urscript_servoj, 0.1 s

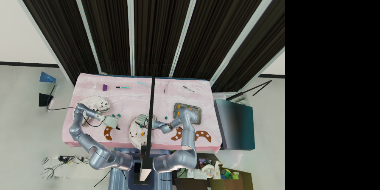R joints 81 -84 -1 -101 -38 38 -43, 324 21 79, -34 16 -93, 47 88 -2, 17, tips -19 97 114, -36 116 137, -40 79 98, -51 82 79, -68 78 74. L joints -35 -85 -58 -37 37 -97 139, 289 246 121, -1 0 -100, -31 -95 0, 98, tips -8 64 138, 3 153 140, 15 78 86, 28 81 72, 46 79 68. Camera -146 24 1382, 51 0 -86, 4 -100 3
servoj([1.4149, -1.4736, -0.0233, -1.7607, -0.6658, 0.6573, -0.7524]) # right
rq_move(213) # right
set_thumb([-0.019, 0.097, 0.114]) # right
set_index([-0.036, 0.116, 0.137]) # right
set_middle([-0.040, 0.079, 0.098]) # right
set_ring([-0.051, 0.082, 0.079]) # right
set_little([-0.068, 0.078, 0.074]) # right
servoj([-0.6029, -1.4916, -1.0182, -0.6372, 0.6464, -1.6927, 2.4257]) # left
rq_move(13) # left
set_thumb([-0.008, 0.064, 0.138]) # left
set_index([0.003, 0.153, 0.140]) # left
set_middle([0.015, 0.078, 0.086]) # left
set_ring([0.028, 0.081, 0.072]) # left
set_little([0.046, 0.079, 0.068]) # left

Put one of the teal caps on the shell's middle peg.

servoj([1.4042, -1.4818, -0.0253, -1.7637, -0.7053, 0.6509, -0.7530]) # right
rq_move(234) # right
rq_move(0) # left
set_thumb([-0.008, 0.065, 0.137]) # left
set_index([0.004, 0.153, 0.140]) # left
